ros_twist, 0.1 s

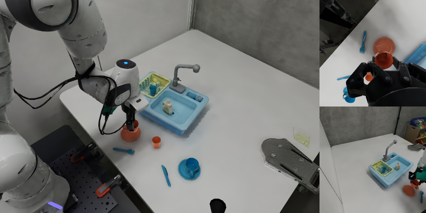R 417 75 106, -3 2 -100, 70 72 -1, 58. Camera 98 -436 878, 47 48 -74, 72 -69 1

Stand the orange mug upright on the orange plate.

twist: {linear: {x: -0.012, y: 0.041, z: -0.069}, angular: {x: -0.03, y: -0.04, z: 0.00}}
gripper: {position: 0.018}
